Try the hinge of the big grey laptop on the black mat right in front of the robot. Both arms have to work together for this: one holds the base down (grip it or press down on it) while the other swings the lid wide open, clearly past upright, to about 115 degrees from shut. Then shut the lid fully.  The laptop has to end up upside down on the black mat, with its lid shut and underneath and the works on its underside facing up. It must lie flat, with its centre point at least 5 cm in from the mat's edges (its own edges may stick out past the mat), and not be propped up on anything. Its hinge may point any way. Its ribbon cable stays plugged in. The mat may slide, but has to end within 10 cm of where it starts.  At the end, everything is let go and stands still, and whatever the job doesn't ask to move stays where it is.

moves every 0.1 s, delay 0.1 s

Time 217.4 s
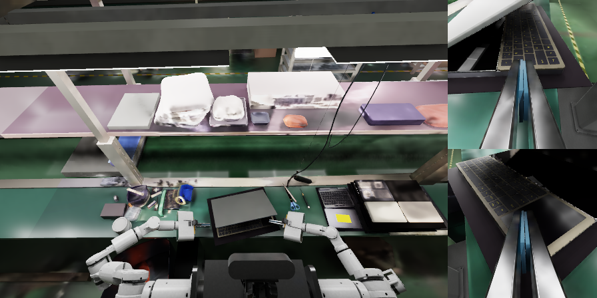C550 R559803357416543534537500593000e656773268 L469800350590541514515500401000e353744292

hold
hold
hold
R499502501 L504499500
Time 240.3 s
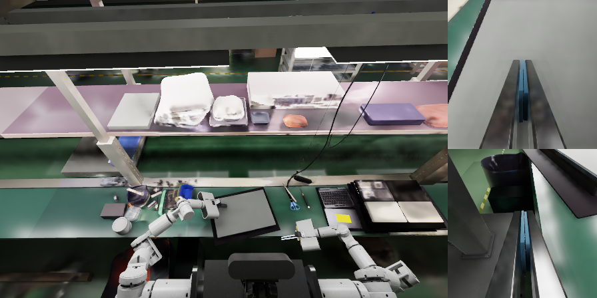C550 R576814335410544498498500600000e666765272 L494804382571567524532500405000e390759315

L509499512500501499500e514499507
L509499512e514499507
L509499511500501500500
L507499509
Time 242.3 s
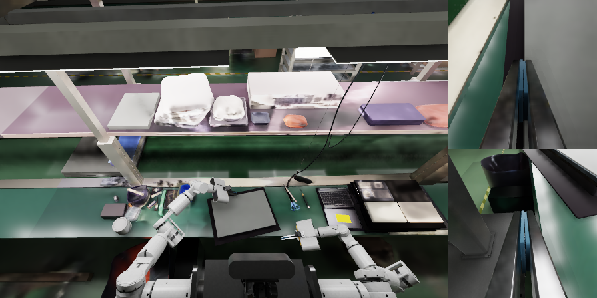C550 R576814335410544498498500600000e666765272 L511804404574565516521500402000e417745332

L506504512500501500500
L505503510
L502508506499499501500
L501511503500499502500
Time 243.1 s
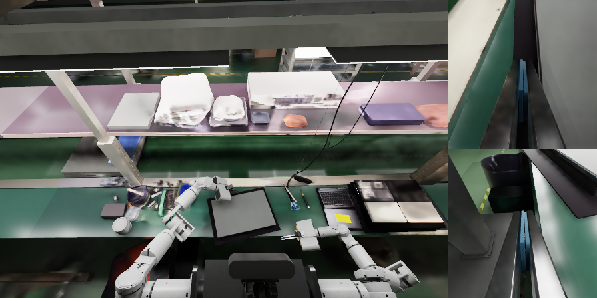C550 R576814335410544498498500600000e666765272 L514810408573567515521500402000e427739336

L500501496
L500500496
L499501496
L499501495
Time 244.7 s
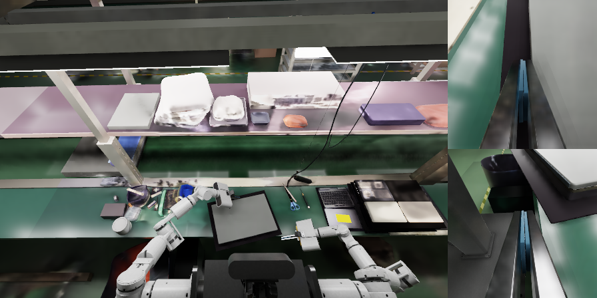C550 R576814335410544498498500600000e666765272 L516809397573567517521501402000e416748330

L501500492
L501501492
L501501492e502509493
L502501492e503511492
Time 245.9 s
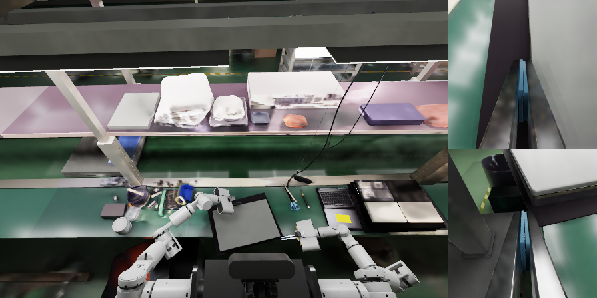C550 R576814334411545498498500600000e666765272 L518809388573566517522501402000e413757323

L501501495
L501501493
L501501494
L501501495
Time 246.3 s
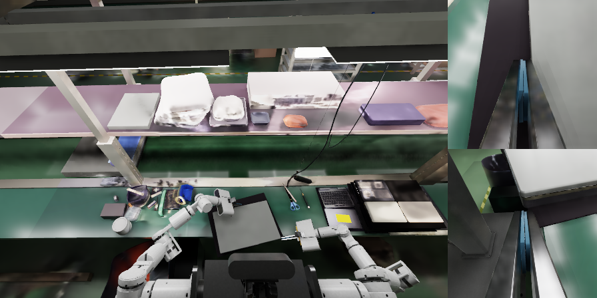C550 R576814334411545498498500600000e666765272 L518809385573566517522501402000e413759322

L501501494
L501501494e504506494
L501501496e505505495
L501501496
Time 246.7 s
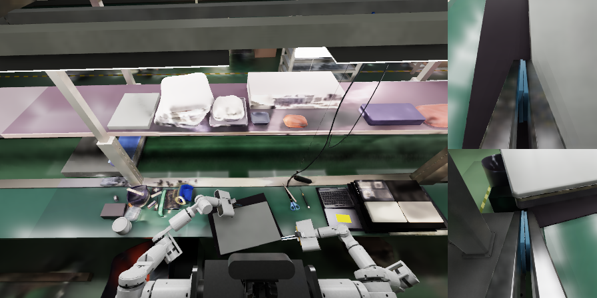C550 R576814334411545498498500600000e666765272 L518809384573566517522501402000e413761320

L501500496
L501501495
L501501495
L501501496
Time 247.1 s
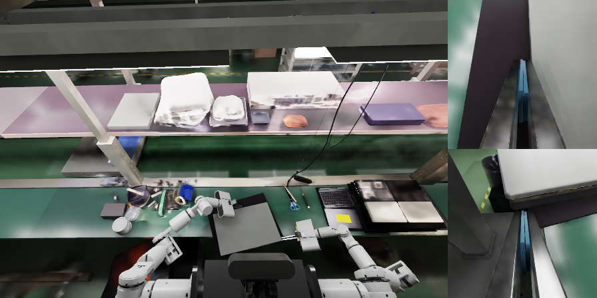C550 R576814334411545498498500600000e666765272 L519809382573566517522501402000e413762319

L501501497
L500501497
L500501496
L501501496
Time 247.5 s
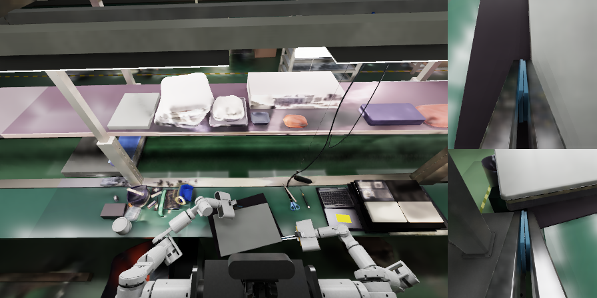C550 R576814334411545498498500600000e666765272 L519809381573566517522501402000e413762318

L501501496e504504496
L501501496e505504496
L501501496
L500501497
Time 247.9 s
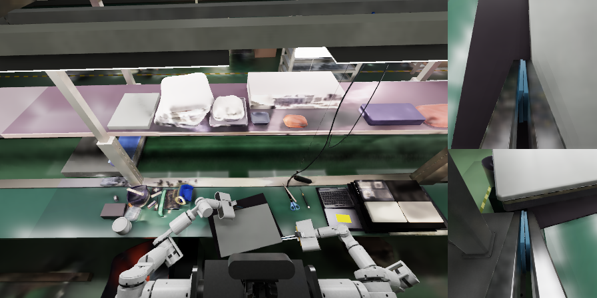C550 R576814334411545498498500600000e666765272 L519809380573566517522501402000e414764317

L501501496
L501501496
L500501497
L500501498
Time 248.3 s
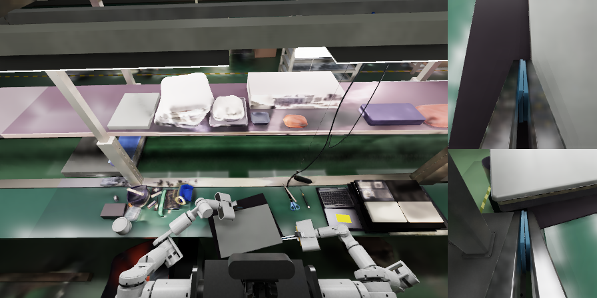C550 R576814334411545498498500600000e667765272 L519809380573566517522501402000e414764317

L500501498
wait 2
R502499495
R503497490
R504496487
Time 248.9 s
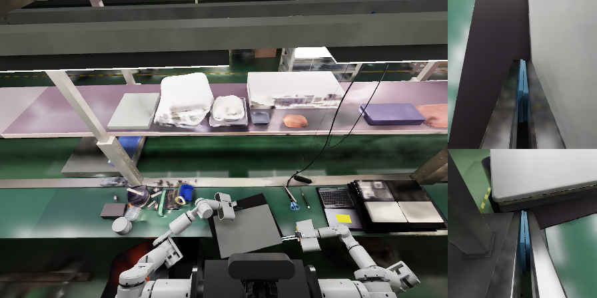C550 R576814333411545498498500600000e667764271 L519809379573566517522501402000e413764316

R505495487
R505495488
R504496488500499500500
R502496488501500500500
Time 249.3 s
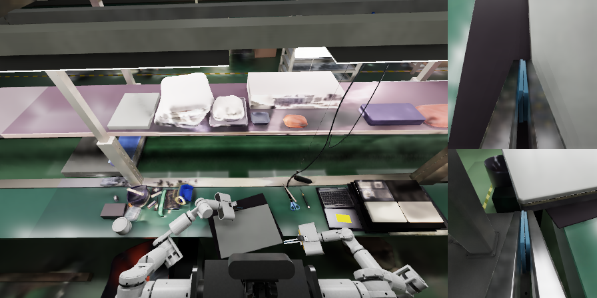C550 R578812328410545498498500600000e671762267 L519809379573566517522501402000e413764316

R500495488502501500500
R500495486502501500500
R500497491
R495498494503502500514
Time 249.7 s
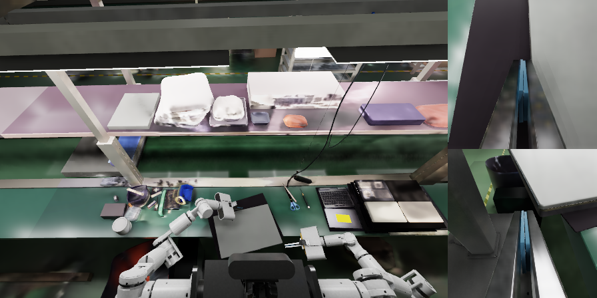C550 R578810323410544500499498600000e674760261 L519809379573566517522501402000e413764316

R490498495506503501506
R488498496506503501500
R488497496506504500500
R489498496505504500500
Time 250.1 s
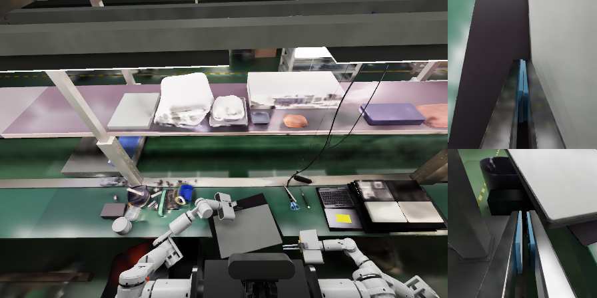C550 R574808321410543507503490599004e674760255 L519809379573566517522501402000e413764316

R489499495505503500505
R488498495506503500505
R487498496506503500500
R487498496506503499500
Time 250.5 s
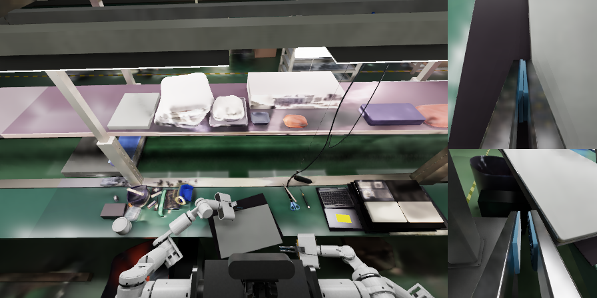C550 R568807319411542516508481598007e672760248 L519809379573566517522501402000e413764316

R487498496506503499500
R492499497504502500500
R491500496504501500510
R488500496506501499510
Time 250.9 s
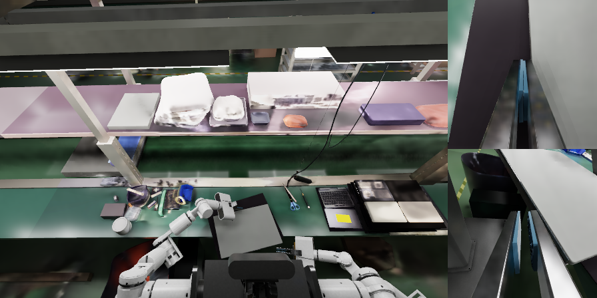C550 R564807318412541522511473596010e671760245 L519809379573566517522501402000e413764316

R487499496506502498500e544459550
R488500494505502497500e543456562
R492505493505502495500e524471546
R496506496504503495500e507489522
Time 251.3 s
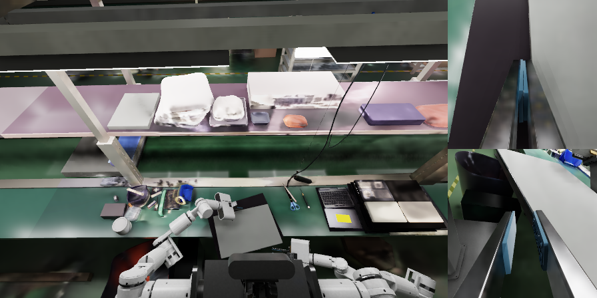C550 R557805316412539527512463592016e680752256 L519809379573566517522501402000e413764316

R491503498503501499512
R493500498502500500512
R498500499501500500505
hold
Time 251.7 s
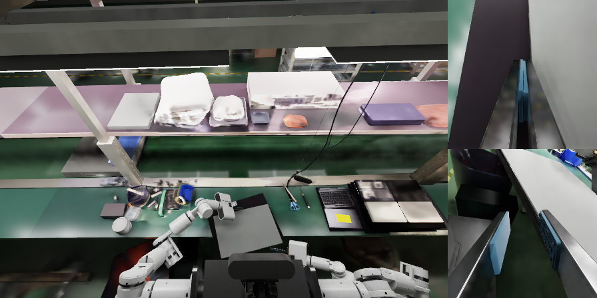C550 R555806315413539530512459590028e681750261 L519809379573566517522501402000e413764316

hold
hold
hold
R494500499502498499518
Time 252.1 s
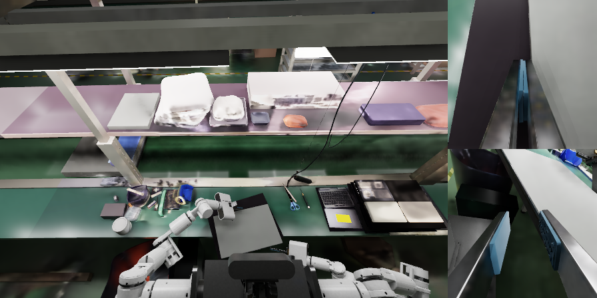C550 R555807315413539530512459590028e681750261 L519809379573566517522501402000e413764316

R488500498505496498518
R488499499505496498508
R488499498504496498500
R487500498505496498500
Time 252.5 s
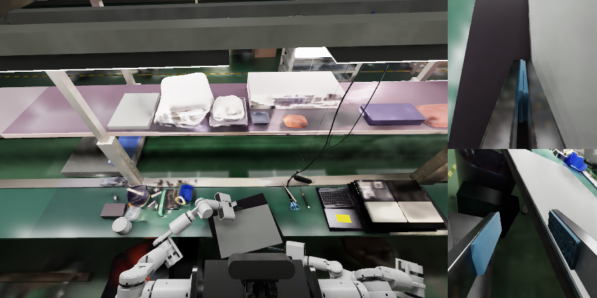C550 R551807314413540527507454589046e679751265 L519809379573566517522501402000e413764316

R487500499506496498500e494505512
R486500498506496499500
R486500498506495498500
R490499498503497499500e497499519
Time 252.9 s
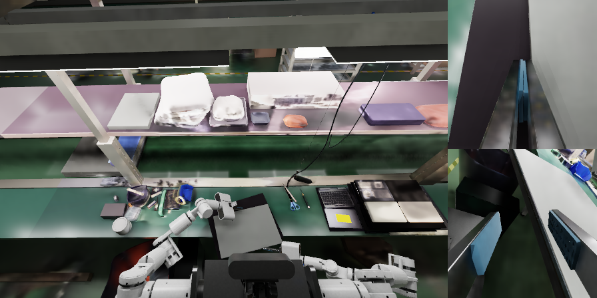C550 R545807313412541525500447585046e677753271 L519809379573566517522501402000e413764316

R490499498504496499500
R488501498504496498500
R486500499506496498500
R486499498506495499500
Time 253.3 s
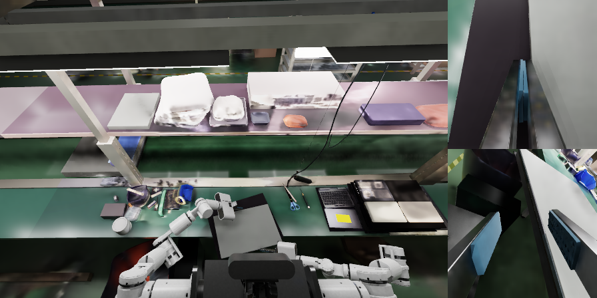C550 R540807312412541523494442581046e675753281 L519809379573566517522501402000e413764316

R486499498505495499500
R490500499503497499500e492496525
R490499499504497499500e491495526
R488499499507495498500
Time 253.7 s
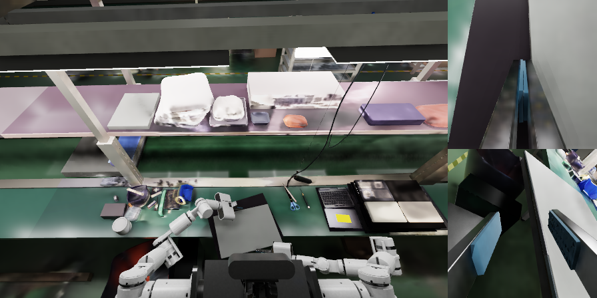C550 R535807311411541520488437577046e671752290 L519809379573566517522501402000e413764316

R486499498506496498500
R486500498506496499500
R485500498505495499500e485500518
R490500499503497499500
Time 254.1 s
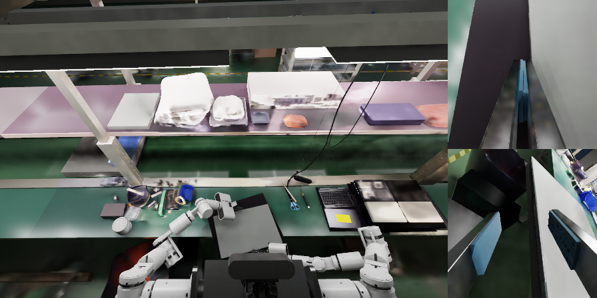C550 R530807311411542518482431570046e666751301 L519809379573566517522501402000e413764316

R491499499505497500500
R490501499508496500500
R489501499508496501500
R490500498506497501500
